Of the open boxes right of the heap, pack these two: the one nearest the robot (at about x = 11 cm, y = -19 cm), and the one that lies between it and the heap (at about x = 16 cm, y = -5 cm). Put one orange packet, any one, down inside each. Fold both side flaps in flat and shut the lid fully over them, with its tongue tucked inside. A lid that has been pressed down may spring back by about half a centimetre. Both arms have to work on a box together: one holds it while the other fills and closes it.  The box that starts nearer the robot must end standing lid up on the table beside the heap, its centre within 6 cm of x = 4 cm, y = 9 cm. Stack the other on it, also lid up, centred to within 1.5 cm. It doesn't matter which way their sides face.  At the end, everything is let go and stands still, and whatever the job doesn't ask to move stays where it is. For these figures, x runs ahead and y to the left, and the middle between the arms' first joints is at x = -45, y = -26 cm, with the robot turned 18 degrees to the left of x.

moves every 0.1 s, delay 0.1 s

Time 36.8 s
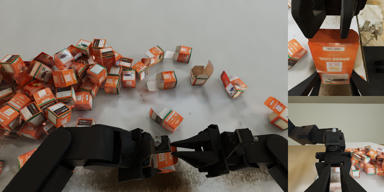C557 R520593278403477498498500600016e610586223 L515616277570572502503500400047e434578220

R491496497
R490497498
R489497498
R490499499
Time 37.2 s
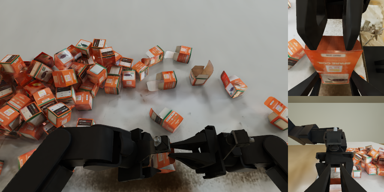C557 R518593277403478497497500600016e610586224 L515616277570571502503500400047e433578220

R492502500
R495501500
R497500501
R498500501
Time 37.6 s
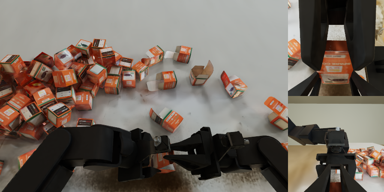C557 R516594276403477496496499600016e608586224 L515616277570571502503500400047e433578220

R498500501
R498500501
R498499502
R498499502
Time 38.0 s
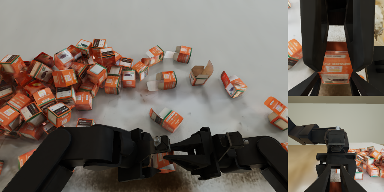C557 R516594276403477496496500600016e608586224 L515616277570571502503500400047e433578220

R499498501
hold
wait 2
R501503500500500495500
R501507500500500491500
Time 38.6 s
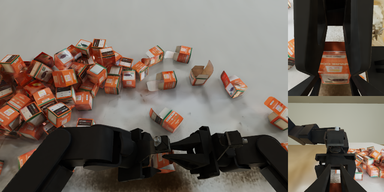C557 R515594277402479496496499600016e608586225 L515616277570572503503500400047e433578220

R506511499501499482500
R511515498500500474500
R518517498501500474500 L502498499
R518518497501500477500 L501498499
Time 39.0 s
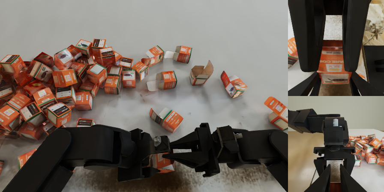C557 R516597277400505496496500600016e611583225 L515617277569572503503500400047e434578220

R514515497500499484500
R510510496501498491500
R507512499501499496500
R506515499
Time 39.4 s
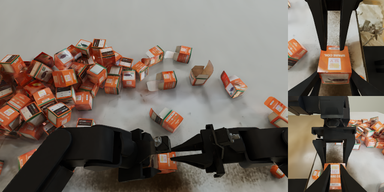C557 R521604277403525496496499600016e616580226 L515616277570572502503500400047e434578220

R502517500
R499520500
R495518498
R493517496
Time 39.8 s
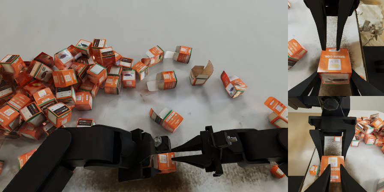C557 R522609278403526497496497600016e615580226 L515616277570571502503500400047e434578220

R497513496
R500510496
R501508496
R501508496
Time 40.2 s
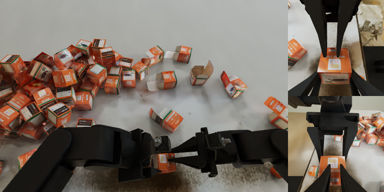C557 R520610278403526496495498600016e613581227 L515616277570571502503500400047e434578220

R500508496
R500508495
R500507496
R500504497
R500502499
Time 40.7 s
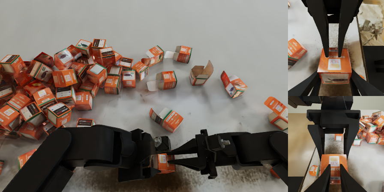C557 R520612277403525496496499600016e613581226 L515616277570572502503500400047e434578220

R500502499
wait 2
R506492499
R511483499
R527485502501502499500 L495499500
R543490506502504499500 L489497500
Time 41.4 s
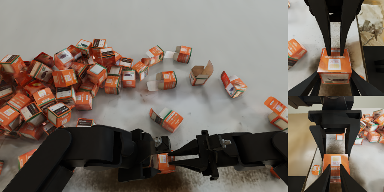C557 R522611276404527495496501600016e615581225 L515616276570571502503500400047e433578220

R543509523500518495500 L472499507502492498500
R534526538498531490500 L456501513504483496500
R524533536496534490500 L452515517506472494500
R519530536496535491500 L462528515507466491500
